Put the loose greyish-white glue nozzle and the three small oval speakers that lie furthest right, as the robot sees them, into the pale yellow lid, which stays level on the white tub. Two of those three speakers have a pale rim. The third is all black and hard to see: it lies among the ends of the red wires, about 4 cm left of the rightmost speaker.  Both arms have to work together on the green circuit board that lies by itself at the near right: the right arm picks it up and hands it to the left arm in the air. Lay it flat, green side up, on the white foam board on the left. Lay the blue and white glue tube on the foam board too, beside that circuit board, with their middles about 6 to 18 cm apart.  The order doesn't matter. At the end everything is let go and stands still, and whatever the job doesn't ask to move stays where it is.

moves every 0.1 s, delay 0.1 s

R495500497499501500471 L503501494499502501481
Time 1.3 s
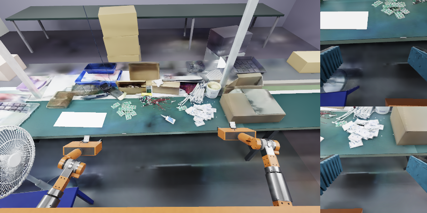C547 R597694384502568573600498500088e599654251 L397703369497567574600503501088e393656235 E500547

R490503492499503501472 L508503488497505502481
R480503486498506502481 L511503479495511503490
R473504481496509503493 L515504472493515505500
R462503477495514505500 L517506465489522508500
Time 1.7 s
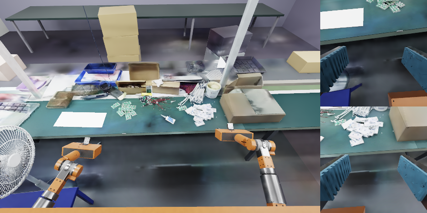C547 R590694379507571570600499491062e588654250 L399703362503572570599509487071e384653234 E500547

R456504473494518505500 L520506461486528510500
R447504469492522507500 L517504461485530511500
R443504466491526508500 L518504462484532511500
R440503466490529509500 L517503463484532512500
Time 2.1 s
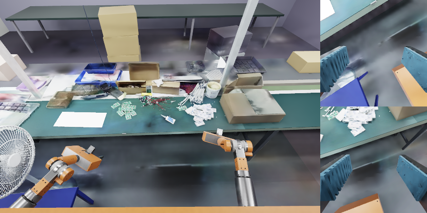C547 R571696365523580556591503458061e561650248 L408706345517587545582513444071e364646240 E500547

R439503466489530509500 L516503463484532512500
R439502467490528509500 L518503463485531510500
R440502467491526508500 L518503464486529510500
R445503469492522507500e477483510 L516503467489523508500
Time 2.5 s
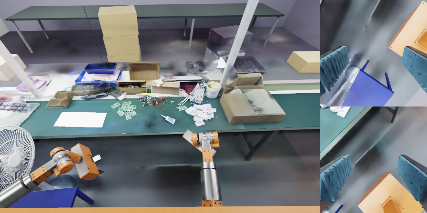C547 R548696351532590530563503423061e536640251 L415707328516598515546507411071e355640255 E500547

R449504472493519506500e488490510 L515503472492517506500
R463510479496513503500 L511503478495511504500
R470516483497508502500 L509502484497507502500
R479526487498504501500e508506502 L505502491498503501500
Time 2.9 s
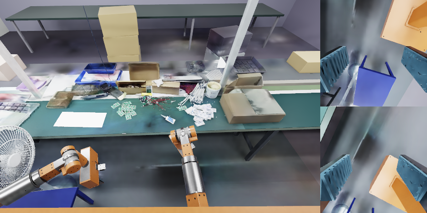C547 R531700340532594516545500411061e530635254 L420708319511599504529501404071e356639261 E500547

R486532491e517512503 L502502497
R497527495 L501501498
R500520498 L501501498
R500511499 L501502498
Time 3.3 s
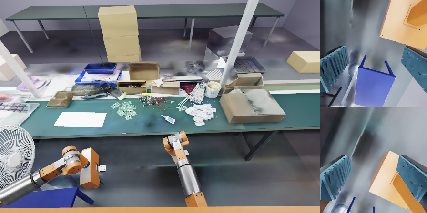C547 R526709339531594516545500411061e533637255 L420708319511599504528501404071e357639261 E500547

R501505498e507505501 L501502498
R501502499e506504501
R502502500
R500502499
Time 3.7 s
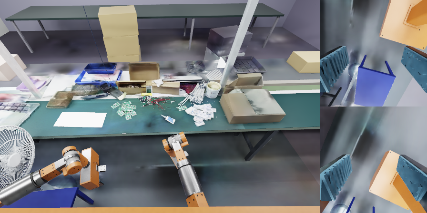C547 R526711338531594515545499411061e534638255 L420708319511599504528501404071e357639261 E500547

R500503499
R500502499
hold
B505500500
B510500500
B515501500
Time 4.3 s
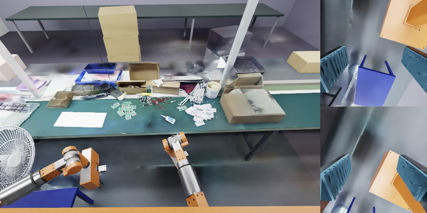C547 R526711339531594515545500410061e534638256 L420708319511599504528501404071e357639262 E500547

B518501500
B519501500
B519501500
B519501500
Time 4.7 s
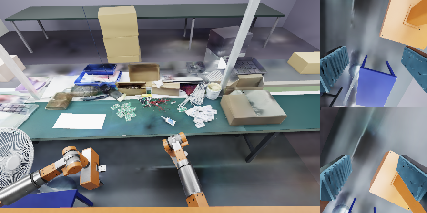C547 R528709342531594515544500410061e535636258 L422706323511599504527501404071e358637266 E500547

B519501500
B519501500
B519501500
B519501500
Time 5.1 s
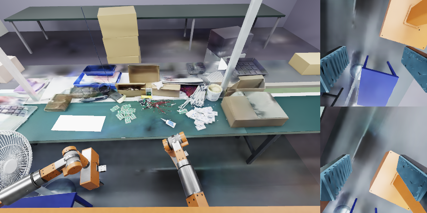C546 R532709340531594515545500411061e540637257 L426707320511599504528501404071e363638263 E500547

B519501500
B519501500
B519501500
B519502500
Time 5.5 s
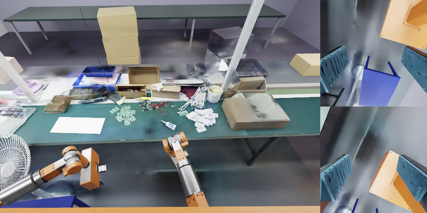C546 R525704344531594515545500411061e533631260 L419701324511599504528501404071e355632266 E500547

B519502500
B518502500
B518501500
B518501500
